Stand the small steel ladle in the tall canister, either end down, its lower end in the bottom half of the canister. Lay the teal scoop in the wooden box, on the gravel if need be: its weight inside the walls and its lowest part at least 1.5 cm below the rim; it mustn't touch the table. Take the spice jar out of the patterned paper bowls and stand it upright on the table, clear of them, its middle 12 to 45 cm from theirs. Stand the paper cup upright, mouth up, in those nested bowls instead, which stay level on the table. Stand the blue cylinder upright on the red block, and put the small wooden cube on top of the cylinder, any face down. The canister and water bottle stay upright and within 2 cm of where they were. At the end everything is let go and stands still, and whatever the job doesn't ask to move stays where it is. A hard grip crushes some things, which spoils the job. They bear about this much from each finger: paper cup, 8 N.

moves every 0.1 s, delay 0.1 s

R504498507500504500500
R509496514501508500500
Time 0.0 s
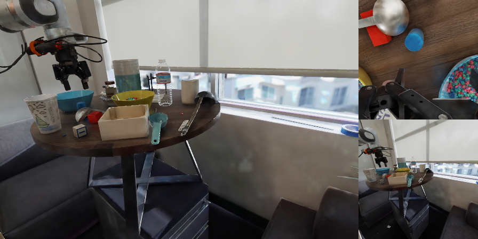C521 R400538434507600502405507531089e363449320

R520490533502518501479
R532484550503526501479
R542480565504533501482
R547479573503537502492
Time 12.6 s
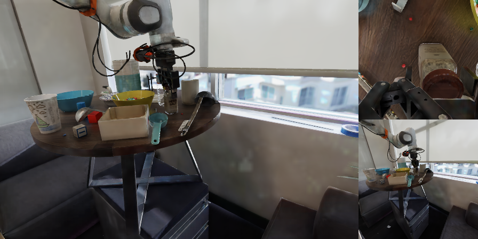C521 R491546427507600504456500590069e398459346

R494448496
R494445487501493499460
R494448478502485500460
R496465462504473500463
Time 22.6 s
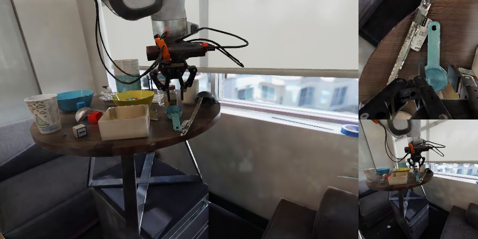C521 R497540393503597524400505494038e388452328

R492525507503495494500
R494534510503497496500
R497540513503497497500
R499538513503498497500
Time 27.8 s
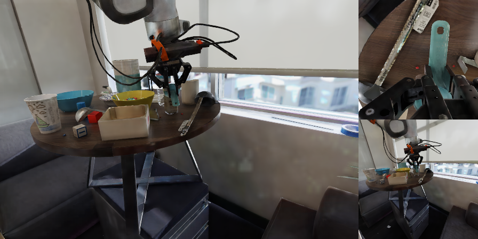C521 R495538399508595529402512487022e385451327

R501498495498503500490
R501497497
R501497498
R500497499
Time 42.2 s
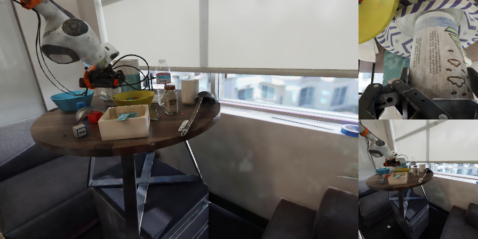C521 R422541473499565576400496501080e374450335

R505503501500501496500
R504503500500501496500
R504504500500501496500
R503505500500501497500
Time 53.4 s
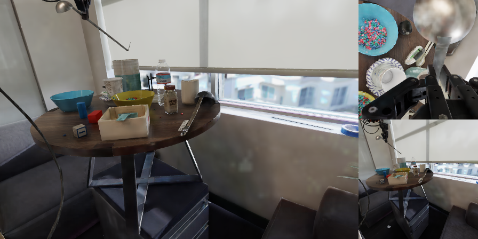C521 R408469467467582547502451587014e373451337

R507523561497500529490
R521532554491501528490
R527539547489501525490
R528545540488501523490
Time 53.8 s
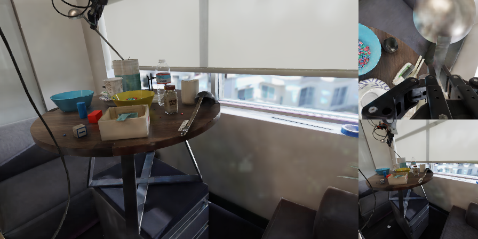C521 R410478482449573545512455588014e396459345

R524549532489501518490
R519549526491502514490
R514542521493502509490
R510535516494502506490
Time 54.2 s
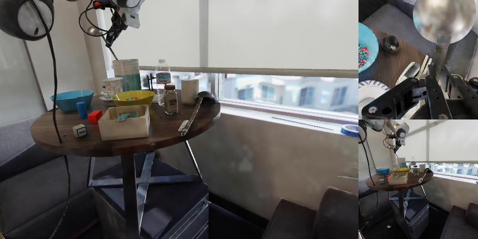C521 R418498491436567538519466592014e412474358

R506522512495502503490
R504513509496502501490
R501501506497502500490
R499494503498502499490
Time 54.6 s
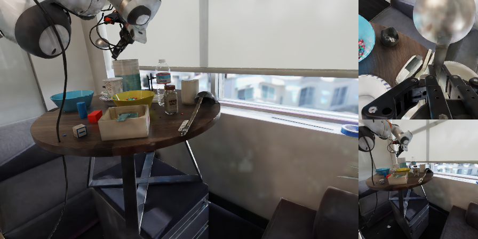C521 R421509495433565536521470593014e416481363

R497490501498502499490
R497489500498502499490
R497489500498502499490
R496490500498502499490
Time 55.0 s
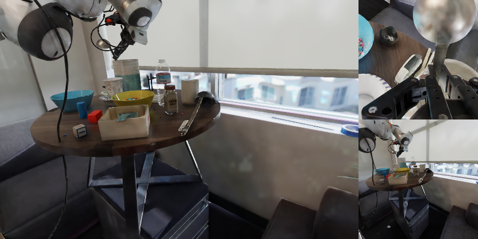C521 R422509496433565536521470593014e416482364

R496491499497501499490
R497494499e493496503
R498496498
hold
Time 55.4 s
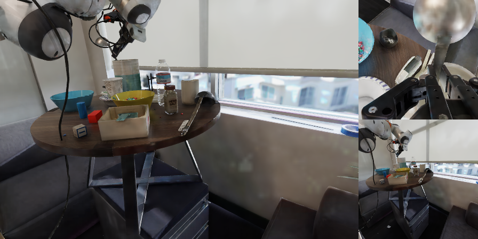C521 R421507496433566535521472593014e416482365

R499498499
R500499498
hold
hold
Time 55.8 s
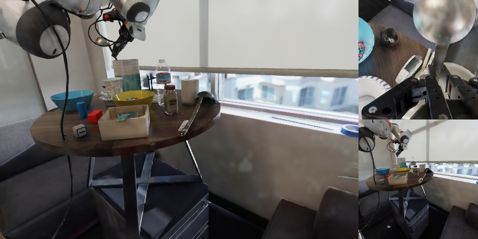C521 R421507496434567535522472594014e415482365

hold
hold
R498501500
hold
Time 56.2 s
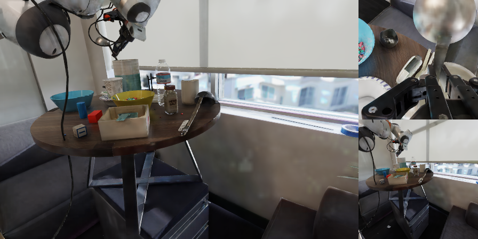C521 R421507496433566535522473594014e415482365

hold
hold
hold
hold
R500501500501500499529
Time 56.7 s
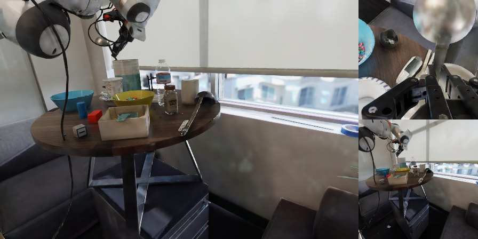C521 R421507496433566535522473594014e415482365

R501502500501500499529
R501501500501500499529
R502502500501501499520
R509495497501501500511
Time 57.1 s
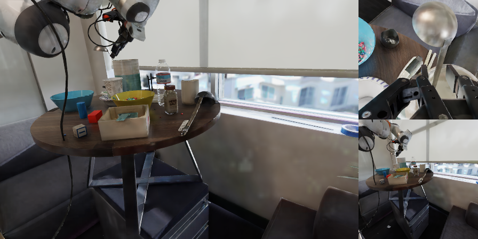C521 R420507495434566535521472594036e414481365

R515489493
R522481485500500499500
R527474477500498498500
R516487463498493492500
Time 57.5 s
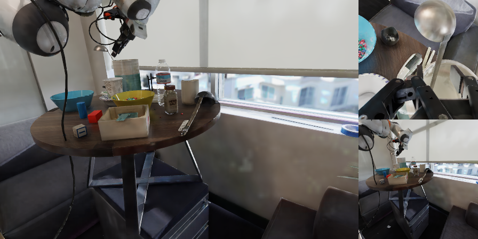C521 R424504493435567535521471593043e415480364

R505502453497490487500
R490523440495485479513
R478538428493482474513
R470546418492480470511
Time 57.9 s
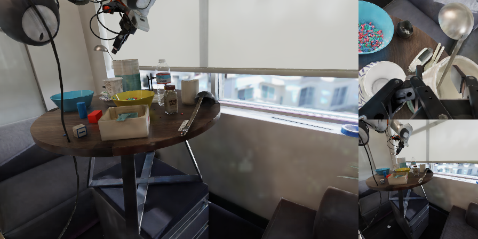C521 R426503482438573529509469595050e412474357

R467551414492481467500
R468555412492481466500
R467560409491481465500
R467563408491481465500
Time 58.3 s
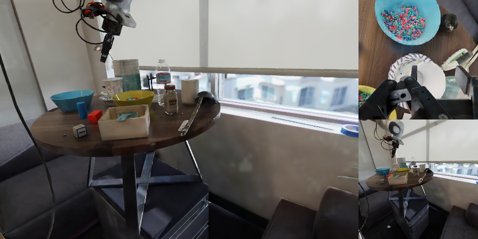C521 R418512461455588516481474595056e394458343

R468559409492481465500
R474549417494483467500
R478538424496484468500e376507460
R483524443498487474500e405512464
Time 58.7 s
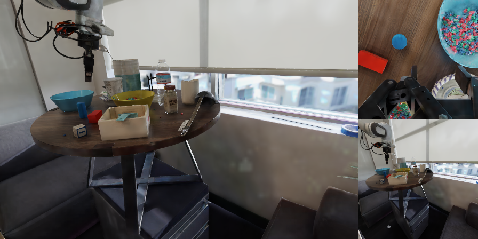C521 R409529436479598502458490590056e362450333

R486516461499489480500
R491508481500492487500
R495504495501493493500
R497502504501494497500
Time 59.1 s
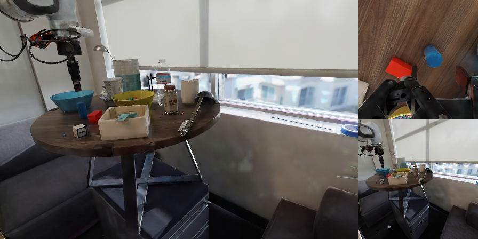C521 R406534422498600499451500587056e340453324

R496500509501495499500
R495500512501495500500
R494499513501495500500
R493499512500496500500
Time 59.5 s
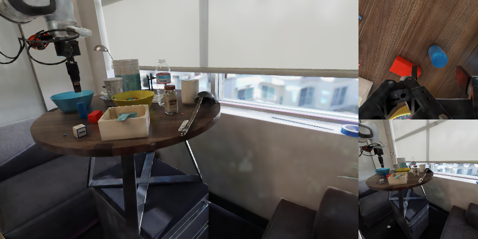C521 R406535421500600500450500587056e338454323

R495500510
R497500508
R500499506
R502499503
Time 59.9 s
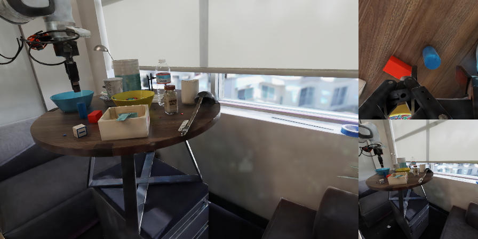C521 R404535423500600500447500585056e339454323

R503499501
R503499499
R503499498
R502499497
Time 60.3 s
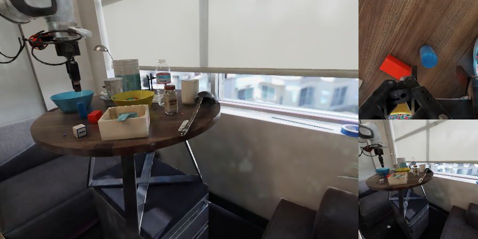C521 R405535424499600500446499584056e340453324

R501499497
R500500497
R500500498
R500499498
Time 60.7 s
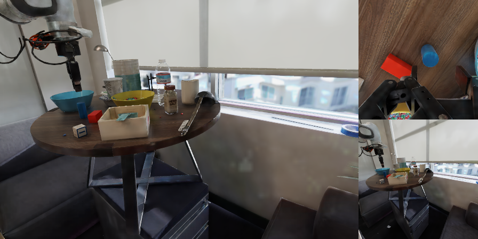C521 R405535424500600500447500585056e341453324

R500499498
R499499498
R499499498
R499499498
R499512499
R500524500
R500538500
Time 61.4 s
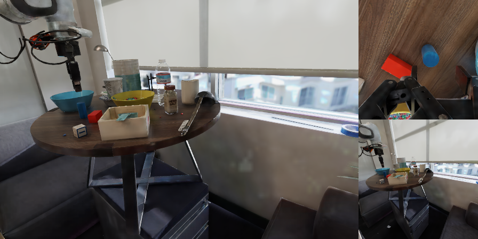C521 R405535424500600499447501585056e340453324

R501548501
R502547502
R502541503
R501531504
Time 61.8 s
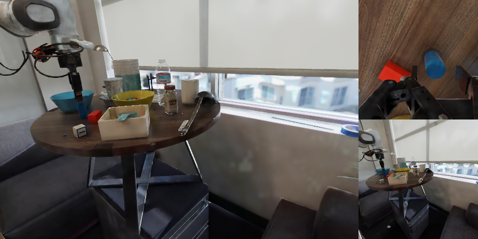C521 R405546423501600497447503585056e341453326

R501524504
R501517505
R501513504
R500509504503500500460
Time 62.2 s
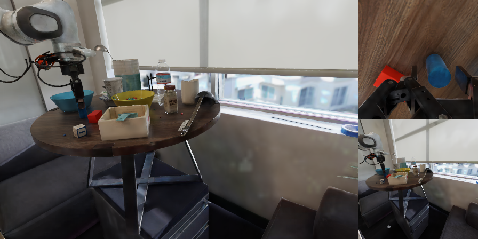C521 R405551423500600497447503585056e343453327

R500507504503500500460
R500505504503500500460
R500504504503500501460
R500504504503500501466
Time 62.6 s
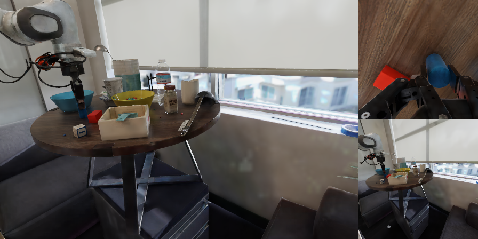C521 R405551423501600498447502585032e343453327

R500503504502500501471
R499495503502500501471
R499488503502500501471
R499474503
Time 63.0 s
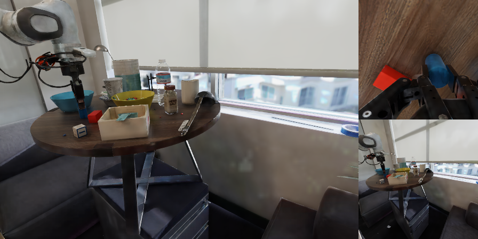C521 R405551423501600498447502585030e343453327

R499461501
R499462500
R498468499
R498481499
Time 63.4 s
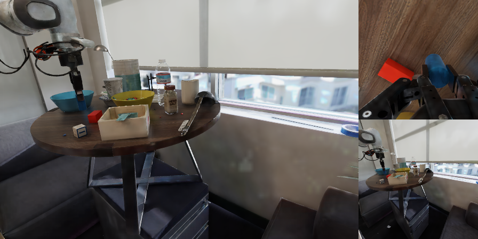C521 R406542424501600498448502585030e341453326

R497491498
R498497499
R498499499
R498499499
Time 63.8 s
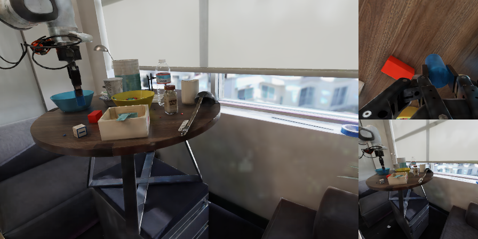C521 R405539424501600498448502585030e340454325

R498499499
R498499500
R497500500
R497501501
R498502501
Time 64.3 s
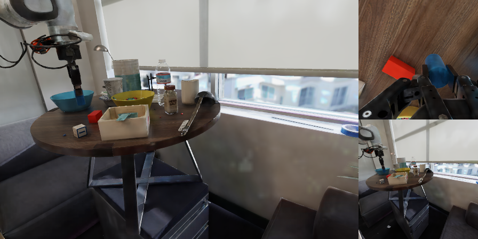C521 R405538424501600499448501586030e340453324

R499502501
R499503500
R499503500
R499502500
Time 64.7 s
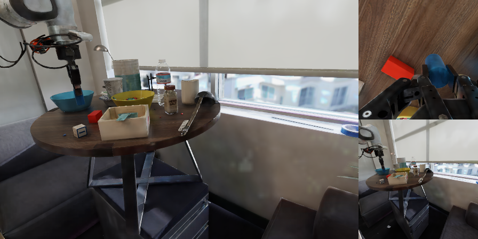C521 R405538424500600499447501585030e340453324

hold
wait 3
R509498496
R517496491
R534493481
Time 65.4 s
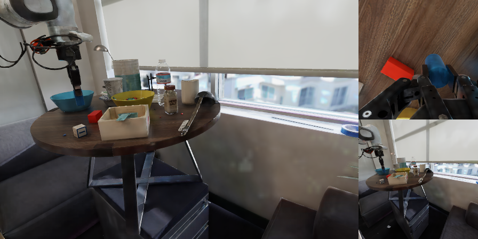C521 R405538423499600499447500585030e341453324

R548491472
R547502471
R541513474
R526521483
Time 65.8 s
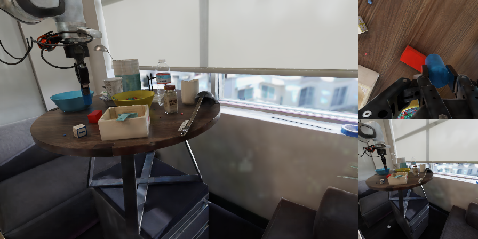C521 R416537417498600501448498585030e342453324

R516524492498500497490
R511517497499499496490
R509509498499499496490
R508503499499499495490
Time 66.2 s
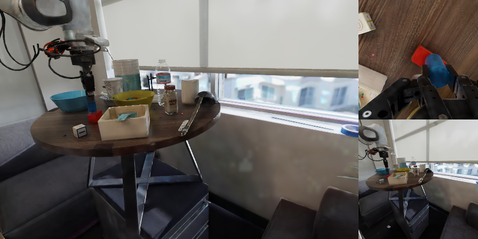C521 R420543414496600501448497585030e345452325

R507500500499500495490
R507500500499500496490
R506500500499500496490
R506500499499500496490
